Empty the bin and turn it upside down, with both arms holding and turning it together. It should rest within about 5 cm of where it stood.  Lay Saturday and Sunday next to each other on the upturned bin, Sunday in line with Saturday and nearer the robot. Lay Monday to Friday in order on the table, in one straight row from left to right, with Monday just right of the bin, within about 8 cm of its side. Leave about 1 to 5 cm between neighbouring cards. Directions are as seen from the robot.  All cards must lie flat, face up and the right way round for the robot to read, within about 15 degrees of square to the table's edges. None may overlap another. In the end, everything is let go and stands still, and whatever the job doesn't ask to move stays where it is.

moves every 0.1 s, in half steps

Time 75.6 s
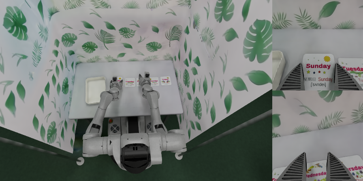C562 R519818460495556583599516495060e530786317 L454829452494570571600502506088e415781322

L501534506492500499500
L501514506
L500502504
L500498504e506504497
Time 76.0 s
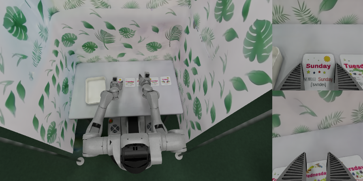C562 R519818460495556583599516495060e530786317 L454833453495572569600502506088e415781323

L500494504
L502496502
L498496502
L497494504
L499496504
L498496502
hold
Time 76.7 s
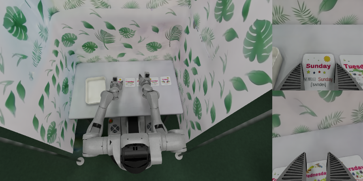C562 R519818460495556583599516495060e530786317 L454833453495572569600502506088e416781323

hold
hold
hold
L500500502500500500515
L500500502500500500515
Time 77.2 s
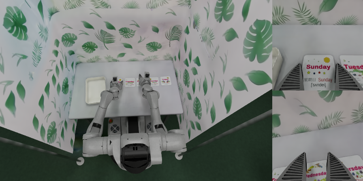C562 R519818460495556583599516495060e530786317 L454832453495572570600502506096e416782322

L500470502512500501510
L500442500524500501500
L486440471532492484500
Re517504506 L469446445534484468500e476538354
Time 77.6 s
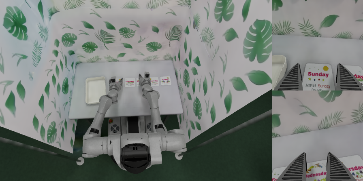C562 R519818460495556583599516495060e530786317 L451820452496557582599493510101e412784310

R473496495e510504501 L448458418535478453500e481532313
R447490494502498500500 L452468401533480444500
R404486490504494501500 L444476392531482438496
R379484487504492501500 L444482390528482436496
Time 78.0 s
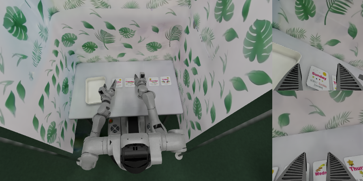C562 R509817459493555583599516498060e529786316 L442810438502537593589457515100e410787278

R369486486504492501493 L439488383526480434493
R369488486506494501493 L435492379524482433500
R369490484506494501494e473488497 L428504372518480433495
R369492484504494501500e476486503 L427512368514476436500
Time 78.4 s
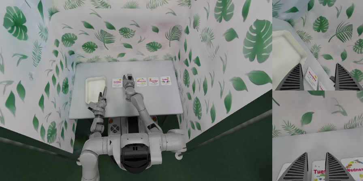C562 R482815456488552585599515504052e522783314 L430805417504517599556418512093e418780247

R371494486504492501495 L431526367509472444495
R365496484504492501500 L432536369504470451500
R369500486506494501500 L449538397500476464500
R367500486506494501500 L465534426497480476500
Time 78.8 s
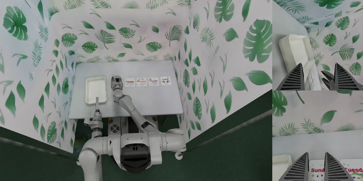C562 R453815452483548586598515511047e513777316 L417810392489512599521403514088e431768228

R371504486504494501495e465464524 L481518462497488490500
R373504485504494501495e463456531 L496508486
R410502493504496501500 L502502498
R433502494 L504504498
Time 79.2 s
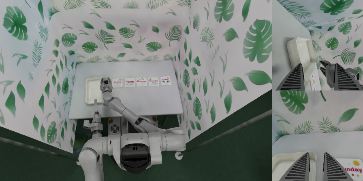C562 R430816449478546586597515516041e506770320 L416811389486513598519403516088e434766226

R469502498 L502504498
R501496508 L502504500
R504502501
R504506498
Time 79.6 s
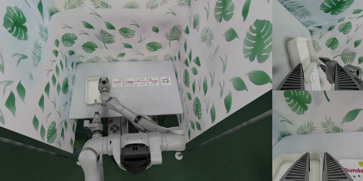C562 R428815450478545587597515516041e506768323 L416811389486513598518403516088e434766226

R504506498
R504504500
hold
hold
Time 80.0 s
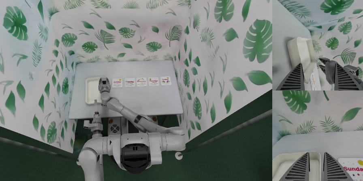C562 R428816450479546586598515516041e506768323 L416811389486513598518403516088e434766226

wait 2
R500516498500500500493
R502534498500500500493
R504554498500500500492
R503560496
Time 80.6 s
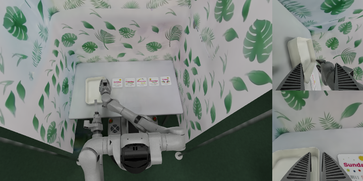C562 R429823449479545587598516515031e506768323 L416811389486513598518403516088e434766226

R502552498
R500538502
R501516506502500500470
R503502506502500500470
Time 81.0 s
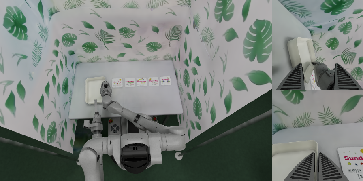C562 R429830449479545587598516515007e506767324 L416811389486513598518403516088e434766226

R498500500500498500489
hold
R498504496
R498504496
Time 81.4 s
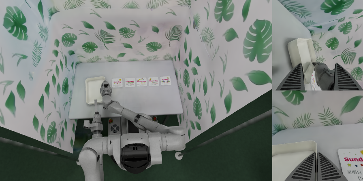C562 R429829450479545587598516516004e507768325 L416811389486513598518403516088e434767226

R513484510498502500497 L516498516506504497500
R529464527 L532498534510506497500
R552440550500506502497 L553494558515510494500
R568430562500506504497 L566492575521512493500
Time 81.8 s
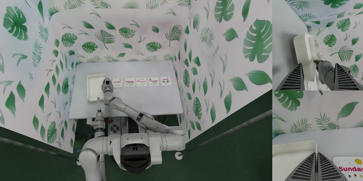C562 R435821455480546587598517514004e511770328 L423811396490506599515402508088e434773233

R578428573502508504497 L575492585523512493500
R582430579502508502497 L578492591523512493500
R582442581502508502497 L578488595525514491500
R583448583502508504497 L580488597527516491500
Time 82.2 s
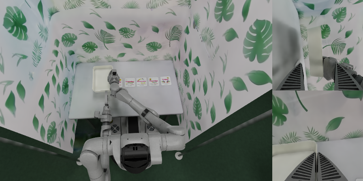C562 R450810470483545588598520508004e518770335 L439811414500491600510401491088e435784249

R567466566502506502497 L566488579521512491500
R553476552502504502497 L550490560515510494500
R528490529 L526492533510506497500
R516496514 L510494513
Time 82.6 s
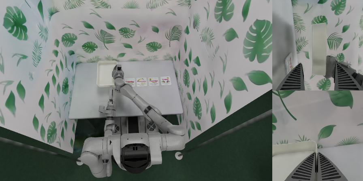C562 R458807478485544589598521506004e521769340 L447810424504482598506402482088e435790262

R504498503 L502496502
R502496504 L502496500
R502496504 L502496500
R504496503
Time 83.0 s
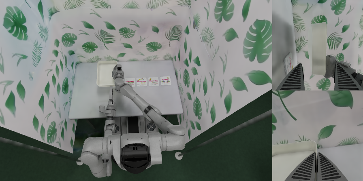C562 R458807478485544589598521506004e521769340 L447810424505481598505402481088e435790263

R504498503
hold
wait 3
L501496522500500500488
L502490546500500500488
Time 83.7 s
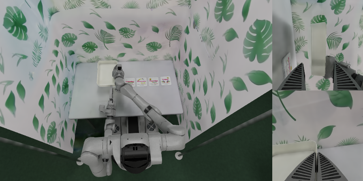C562 R459806478485544589598521506004e521769340 L448809426505481598505402481078e435791264

L501488556498500500484
L501488556500500500491
L500494534500500500477
L500498514500500500483
